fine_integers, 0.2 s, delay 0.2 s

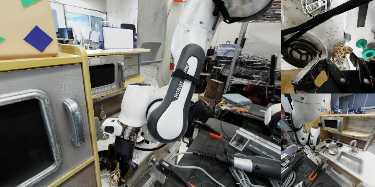R 508 171 84, 4 28 -96, -99 10 -1, 49. Camera 228 382 539, 61 -70 -36, -75 -66 3
50819,17090,8449,-19522,21665,2687,4875

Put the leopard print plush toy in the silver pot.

51226,17029,8575,-19602,21651,2770,0
